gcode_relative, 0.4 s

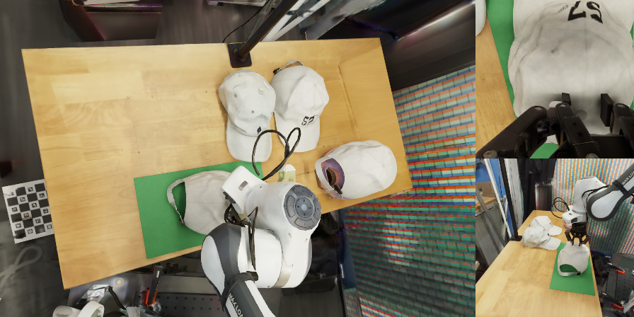R 417 9 117, 0 -1 -100, -98 -18 0, 29. Camera 383 292 886, 19 -35 -92, 15 -91 38

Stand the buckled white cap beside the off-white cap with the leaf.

G91 G1 X-0.3 Y0.0 Z-0.3 A0.0 B0.2 C0.1 S0.0
